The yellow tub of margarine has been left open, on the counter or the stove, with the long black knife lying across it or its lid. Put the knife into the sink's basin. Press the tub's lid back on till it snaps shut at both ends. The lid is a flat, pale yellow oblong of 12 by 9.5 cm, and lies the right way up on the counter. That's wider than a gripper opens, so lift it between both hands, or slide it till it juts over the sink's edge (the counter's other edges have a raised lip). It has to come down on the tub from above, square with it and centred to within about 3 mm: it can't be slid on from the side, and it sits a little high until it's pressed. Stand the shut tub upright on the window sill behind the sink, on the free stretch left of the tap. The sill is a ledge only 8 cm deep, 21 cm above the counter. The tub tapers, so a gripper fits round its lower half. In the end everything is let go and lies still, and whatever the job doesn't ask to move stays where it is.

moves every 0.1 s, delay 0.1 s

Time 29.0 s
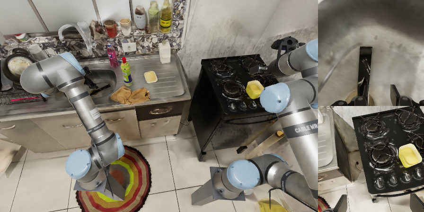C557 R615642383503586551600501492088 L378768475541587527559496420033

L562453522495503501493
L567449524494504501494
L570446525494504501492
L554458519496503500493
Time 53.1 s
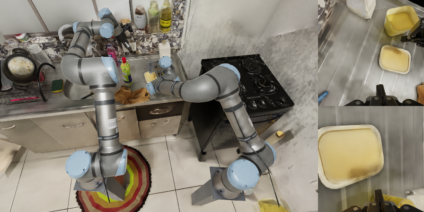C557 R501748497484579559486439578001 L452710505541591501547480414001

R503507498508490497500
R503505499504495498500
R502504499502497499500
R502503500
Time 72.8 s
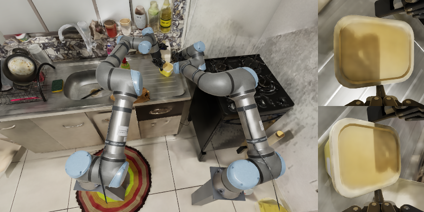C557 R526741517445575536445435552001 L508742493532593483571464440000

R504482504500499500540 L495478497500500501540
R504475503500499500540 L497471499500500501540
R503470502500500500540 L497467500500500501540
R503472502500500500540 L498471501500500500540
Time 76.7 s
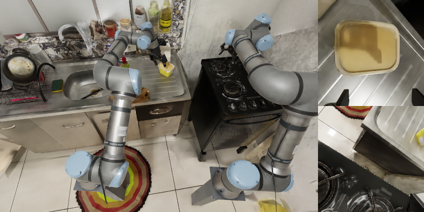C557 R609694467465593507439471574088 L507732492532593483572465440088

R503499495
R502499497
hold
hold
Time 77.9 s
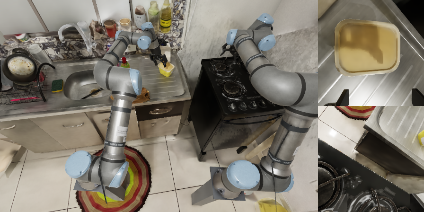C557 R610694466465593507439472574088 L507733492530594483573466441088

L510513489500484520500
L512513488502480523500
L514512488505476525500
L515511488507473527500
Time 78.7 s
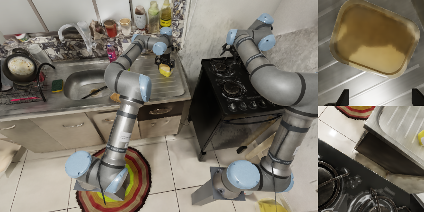C557 R610694466465593507439471574088 L514738486495600495597504475088

L521493491522469523500
L521490492524470520500
L522487492525472517500
L521484494525474514500
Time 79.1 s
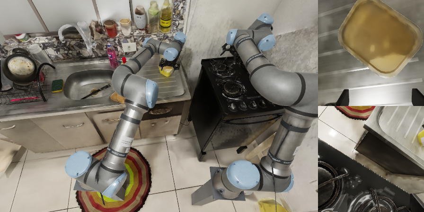C557 R610694466465593507439471574088 L518737484475596509597525503088

L520484494524477511500
L518485494522481509500
L515486495518485507500
L512489496514489505500
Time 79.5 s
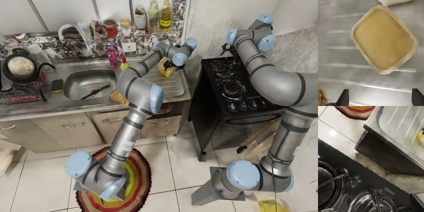C557 R610694466465593507439471574088 L523733483462590521591532526088

L507493497509493503500
L505496499505496501500
L503497500503498500500
hold
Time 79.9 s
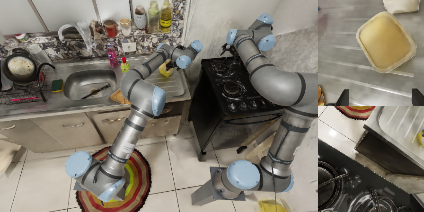C557 R610694466465593507439471574088 L525731482459588525589532533088

hold
hold
L500503502502499501500
L501509509508494502500
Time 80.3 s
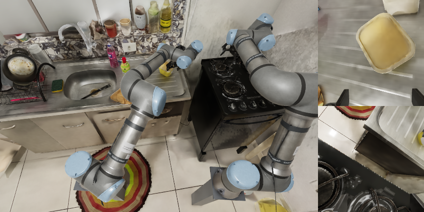C557 R610694466465593507439471574088 L525731483459588525588532534088

L503518517517488504500
L505528525527482504500
L508533530536477504500
L509535529542475503500
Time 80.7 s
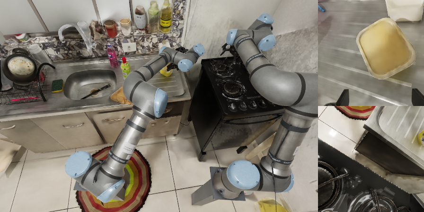C557 R610694466465593507439471574088 L526735486454583532584530545088

L510534526544475501500
L510529519542478500500
L508522513534483499500
L505514508523489499500
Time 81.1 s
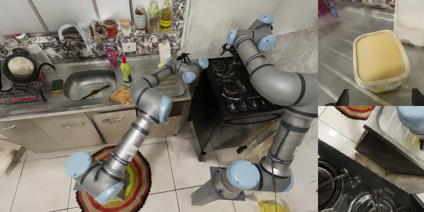C557 R610694466465593507439471574088 L528744493442565549570509571088

L503508504514494499500
L501505502507497500500
L501503501503498500500
L500502501
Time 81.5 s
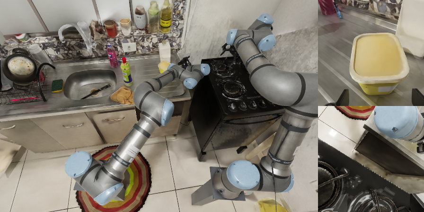C557 R610694466465593507439471574088 L529745494440559553567501575088

hold
hold
hold
hold
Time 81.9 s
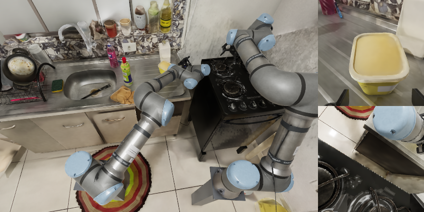C557 R610694466465593507439471574088 L529746494439559553566500575088

hold
hold
L496503503
L493507507500498500500
L492508508
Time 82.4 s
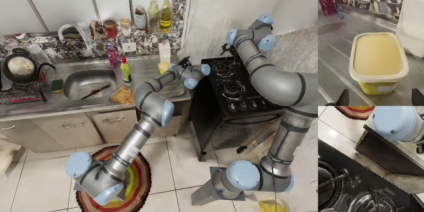C557 R610694466465593507439471574088 L528746494439559553566501575088

L490510510
L490510510500497500500
L489510510
L489510510
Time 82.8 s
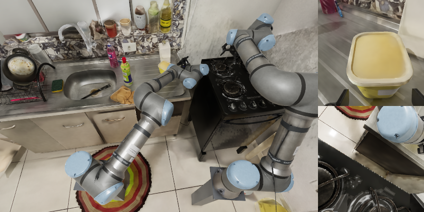C557 R610694466465593507439471574088 L526748497438559552564501577088

L491508508
L492507507
L493506507
L493506506
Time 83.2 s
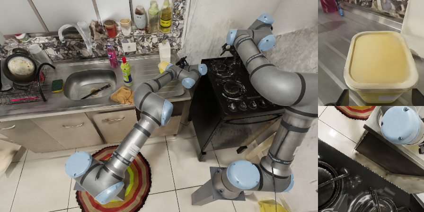C557 R610694466465593507439471574088 L524750498437559551564501577088

L493506506
L493506506
L494506505
L494506505
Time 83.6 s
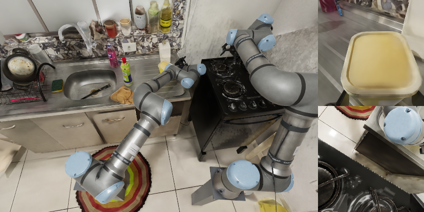C557 R610694466465593507439471574088 L522752500437559551564501577088

L495506504
L495505504
L496504503
L496504503
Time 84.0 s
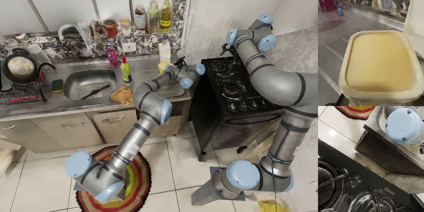C557 R610694466465593507439471574088 L521753501437559551564501577088

L496503503
L496504503
L496504502
L497504502
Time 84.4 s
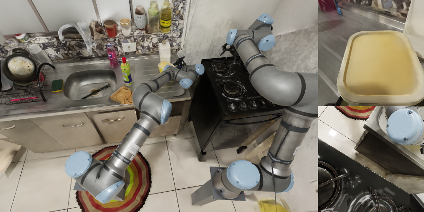C557 R610694466465593507439471574088 L520753501437559551564501577088

L497504502
L497503502
L497503502
L497503503
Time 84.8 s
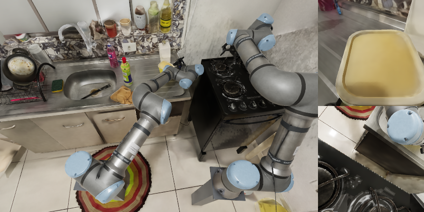C557 R610694466465593507439471574088 L520754502437559551564501577088

L497503503
L497503503
L497502502
L498501502
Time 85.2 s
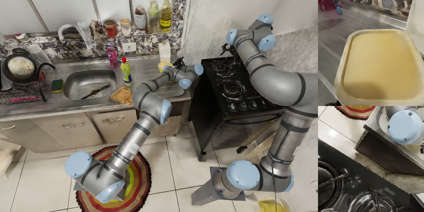C557 R610694466465593507439471574088 L519755502437559551564501577088

L498501501
hold
hold
hold
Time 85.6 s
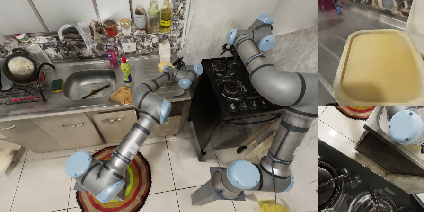C557 R610694466465593507439471574088 L519755502437559551564501577088

hold
hold
L501499500501500500460
L501498500501500500460
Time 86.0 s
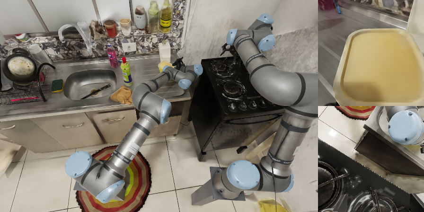C557 R610694466465593507439471574088 L519755502437559551563501577088

L501498500500500500460
hold
L501499500500500500460
L501499500500500500460
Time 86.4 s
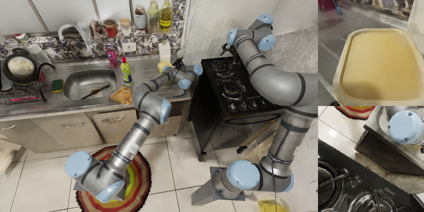C557 R610694466465593507439471574088 L519755502437559551563501577077

L501499500500500499460
L501499500500500499460
hold
hold
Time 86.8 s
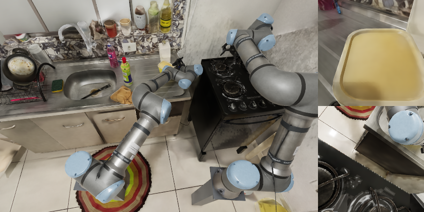C557 R610694466465593507439471574088 L519755502438559551563501577077

hold
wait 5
L498491501500502501490
L497481501500504501490
L482466503500506501490
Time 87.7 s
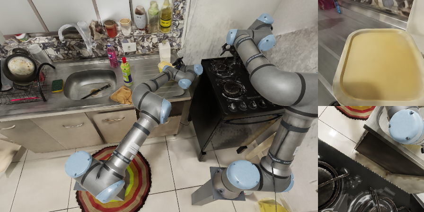C557 R610694466465593507439471574088 L519754502438559551564500577077

L468455505500508500490
L451448507500509500490
L438444508500509500490
L430442508500510500490
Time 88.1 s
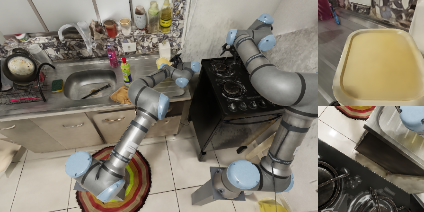C557 R610694466465593507439471574088 L513745503441559555568501573077

L444456506500507500490
L441455506500507500490
L439455506500508500490
L433451508500508500490
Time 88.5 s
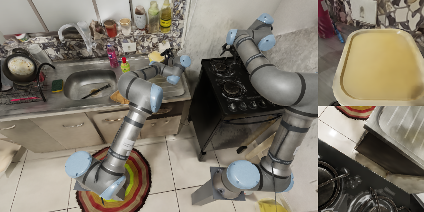C557 R610694466465593507439471574088 L496732505445559559574501568077

L428446509500509500490
L443458507500507500490
L442456507500507500490
L440455507500507500490
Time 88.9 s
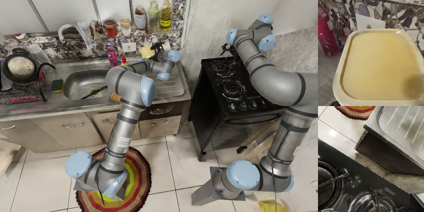C557 R610694466465593507439471574088 L481720506449559562578500563077

L434451508500508500490
L428446509501509500490
L443458507501507500490
L442457507501507500490
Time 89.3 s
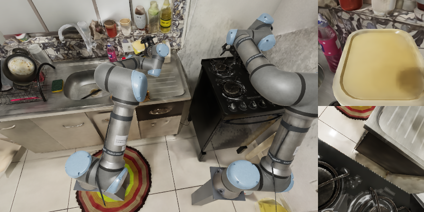C557 R610694466465593507439471574088 L465708508454559566582500558077

L440455507500508500490
L434451508500508500490
L428446509500509500490
L443458507500507500490
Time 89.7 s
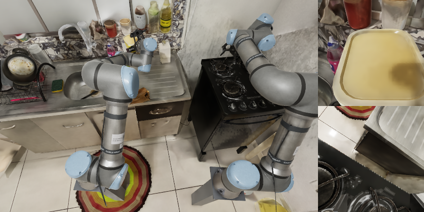C557 R610694466465593507439471574088 L451697509458559569585500552077

L442457507500507500490
L440455507500508500490
L434451508500508500490
L428446509500509500490
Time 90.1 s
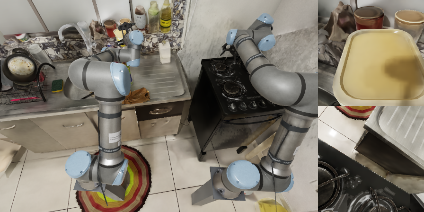C557 R610694466465593507439471574088 L436687510462559571588500547077

L444458507500507500490
L442457507500507500490
L440456507500507500490
L434451508500508500490
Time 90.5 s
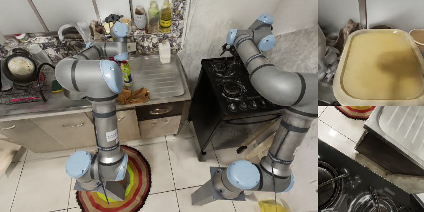C557 R610694466465593507439471574088 L423677511466559573591500542077

L428446509500509500490
L444456507500507500490
L442455507500507500490
L440454507500508500490
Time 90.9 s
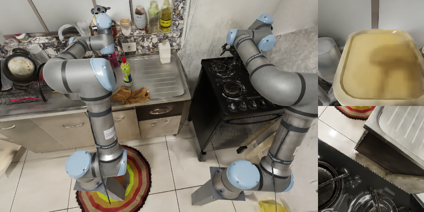C557 R610694466465593507439471574088 L406664513472560575594500535077

L434449508500508500490
L428445509500509500490
L443456507501507500490
L442455507501507500490
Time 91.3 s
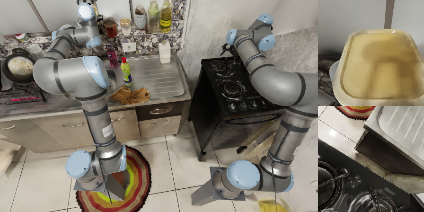C557 R610694466465593507439471574088 L390653514477560577596500529077

L440454507501508500490
L434449508500508500490
L430446508500509500490
L428445509500509500490
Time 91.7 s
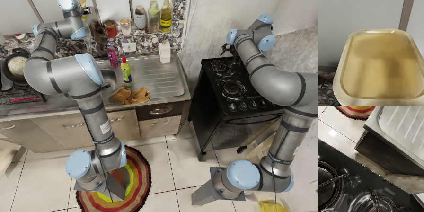C557 R610694466465593507439471574088 L376641515482559579597500523077

L437455508500508500490
L446462507500507500490
L463475505500505500490
L477485503
